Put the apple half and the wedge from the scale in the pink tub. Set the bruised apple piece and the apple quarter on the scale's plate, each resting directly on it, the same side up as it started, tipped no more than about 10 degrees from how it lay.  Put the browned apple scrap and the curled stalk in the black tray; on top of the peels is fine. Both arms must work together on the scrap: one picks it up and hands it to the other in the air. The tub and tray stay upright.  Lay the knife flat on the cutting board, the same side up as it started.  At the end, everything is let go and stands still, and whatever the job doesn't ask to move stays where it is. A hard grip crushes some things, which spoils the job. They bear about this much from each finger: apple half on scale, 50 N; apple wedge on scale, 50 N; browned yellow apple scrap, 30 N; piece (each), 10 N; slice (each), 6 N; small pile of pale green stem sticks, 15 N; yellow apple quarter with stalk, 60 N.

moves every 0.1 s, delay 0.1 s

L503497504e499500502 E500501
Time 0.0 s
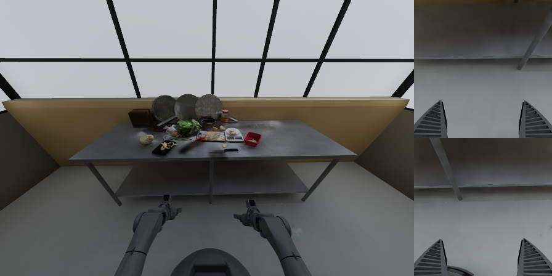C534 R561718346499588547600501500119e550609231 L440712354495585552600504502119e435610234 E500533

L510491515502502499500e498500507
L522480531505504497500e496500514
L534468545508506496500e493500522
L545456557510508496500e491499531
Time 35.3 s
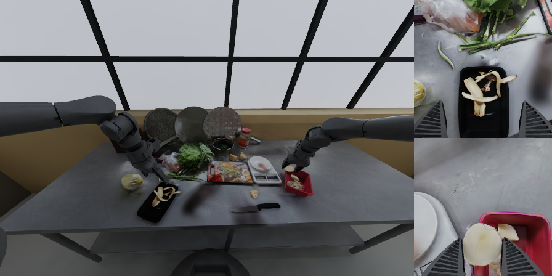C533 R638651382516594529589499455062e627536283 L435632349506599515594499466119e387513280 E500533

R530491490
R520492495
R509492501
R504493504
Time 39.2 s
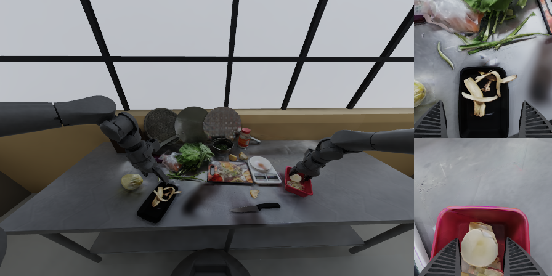C533 R649662377516594530589499454072e628540280 L435632349506599515594499466119e387513280 E500533

R489464497
R478467506502499499500
R471475513503499499500
R459485520504498498500
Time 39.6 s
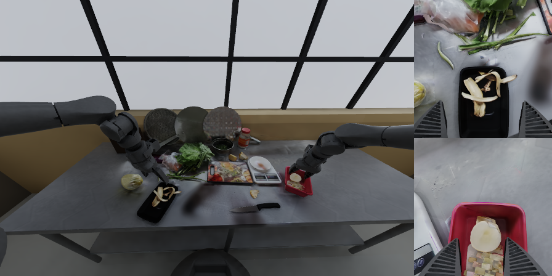C533 R643653375517594529589498454072e630536277 L435632349506599515594499466119e387513280 E500533

R453489526505498498500
R444492530505498498500e490489523
R442497528503498497500e486490530
R441496528503496496500
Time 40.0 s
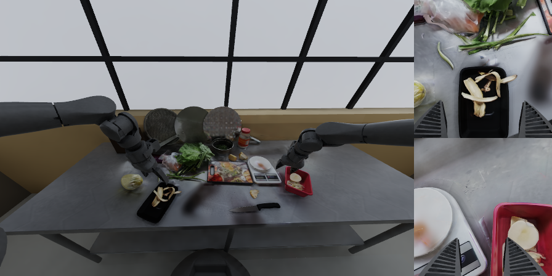C533 R624651384519592534589499455072e627534282 L435632349506599515594499466119e387513280 E500533

R439497528503496496500
R440503521502497496500
R439503522502497497500
R440504522502497497500
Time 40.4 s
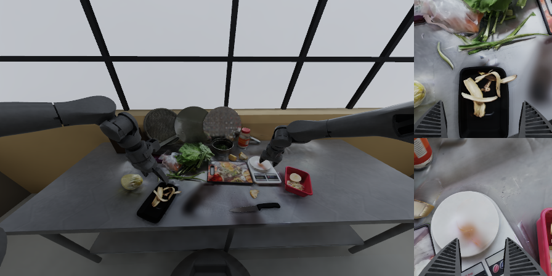C533 R601649395521589539591497458072e619533295 L435632348506599515594499466119e387513280 E500533

R441503523502497496500e461499537
R440503522503497496500e457500535
R440500525503497496500
R440501524503497497500
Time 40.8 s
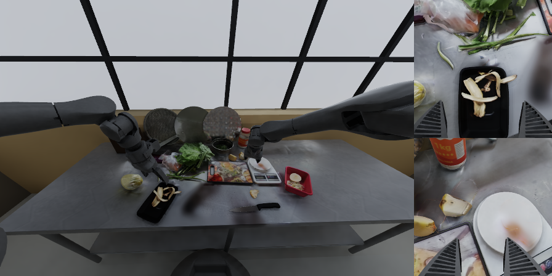C533 R577649404524587543592494460072e604534308 L435632348506599515594499466119e387513280 E500533

R440502523502497496500
R447504519502498497500
R453503516502498497500
R470509513501498498500
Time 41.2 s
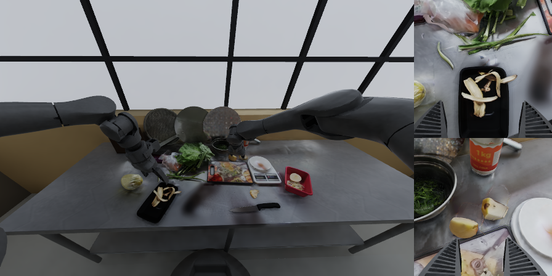C533 R556649414526584547592493462072e587540316 L435632348506599515594499466119e387513280 E500533

R479512513
R492516509e480514502
R498516507
R502510503
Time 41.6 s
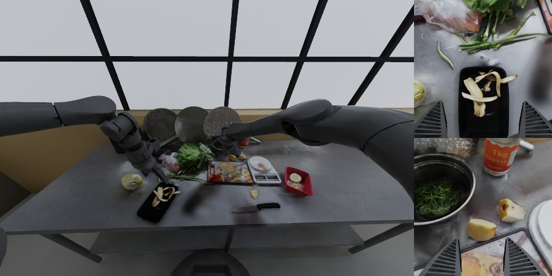C533 R549653419526584548593492463072e577545318 L435632348506599515594499466119e387513280 E500533

R501505499
R501502498
R501502499
R501502499
R501501498
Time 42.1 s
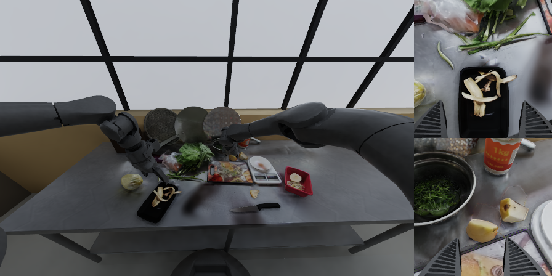C533 R549655420526584548593492463072e576546318 L435632348506599515594499466119e387513280 E500533

hold
hold
R502499501
R502499501
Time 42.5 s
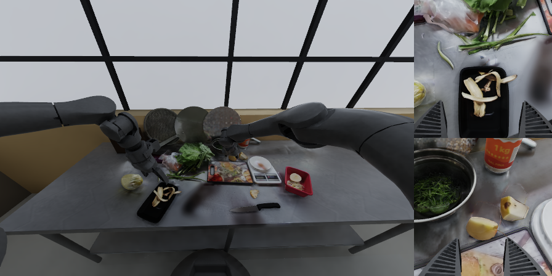C533 R549655419526584548593492464072e576547318 L435632348506599515594499466119e387513280 E500533

R501499501
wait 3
R500499501500500499516
R500498500500500499516
R501505502500499499510
R503510505
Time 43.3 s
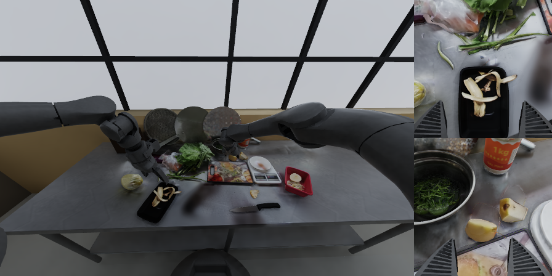C533 R550655420527583548593491464086e575547318 L435632348506599515594499466119e387513280 E500533

R505519509500498500500
R505525511499497500500
R505525509
R503523507499498500500
